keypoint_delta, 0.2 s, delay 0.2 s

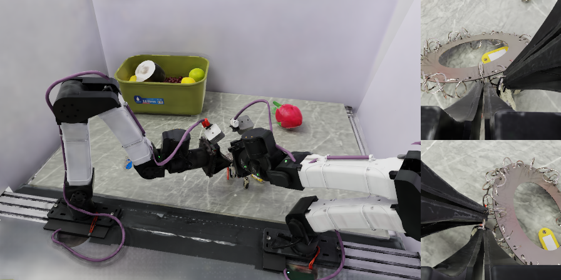R 73 591 633, -39 42 82, 89 -6 45, 1. L 55 606 651, 90 15 41, 42 0 -91, 2. Camera 705, 0 62 78, 100 0 0

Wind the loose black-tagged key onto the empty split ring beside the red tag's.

R500496504504498501495499497 L500500500498500505502500497
